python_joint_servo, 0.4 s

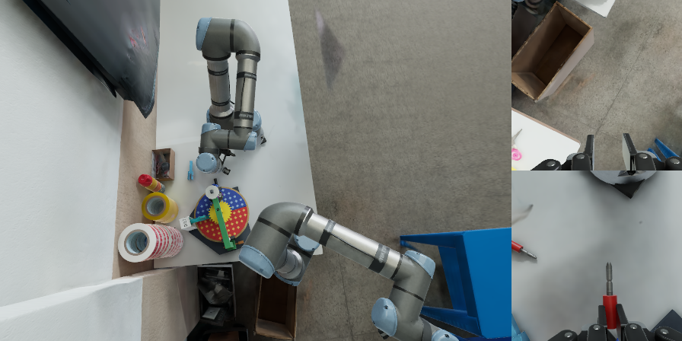R joints -29 -66 -134 -82 91 -158, 225 -166 139, -13 -18 -97, -63 78 -6, 12. L joints 37 -68 -98 -104 90 -153, -89 640 391, 0 -1 -100, -99 -17 0, 29. Camera 219 244 1429, -11 -24 -96, -91 42 0
right.servo_j([-0.512, -1.153, -2.346, -1.440, 1.590, -2.760])
right.gripper.move(0.012)
left.servo_j([0.641, -1.192, -1.712, -1.817, 1.580, -2.671])
left.gripper.move(0.029)

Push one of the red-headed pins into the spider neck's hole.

right.servo_j([-0.660, -1.342, -1.940, -1.824, 1.576, -2.523])
right.gripper.move(0.000)
